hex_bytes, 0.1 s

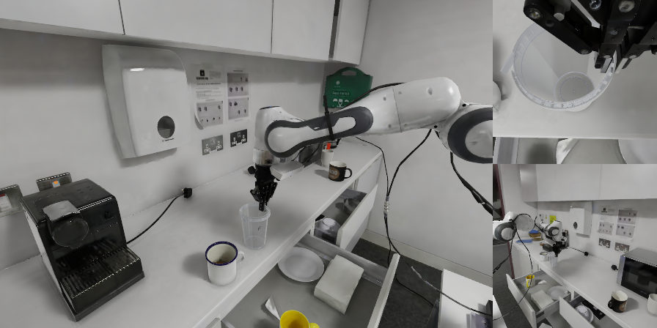R 59 429 697, -3 100 -9, 65 9 76, 9. Camera 547, 0 35 94, 100 0 0

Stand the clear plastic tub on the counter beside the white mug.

800800800800800800FE9
